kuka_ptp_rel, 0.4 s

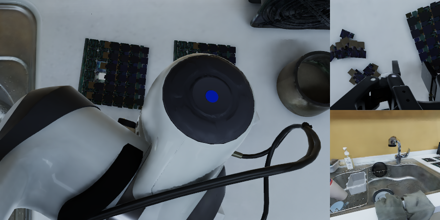R joints -12 20 -16 -114 9 135 -15, 545 -282 47, 3 0 -100, 32 95 1, 32. Camera 453 -208 699, 23 -13 -97, -3 -99 12

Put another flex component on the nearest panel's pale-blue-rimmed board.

PTP_REL {A1 -4.46, A2 2.69, A3 2.29, A4 4.47, A5 -0.29, A6 -1.57, A7 -18.13}
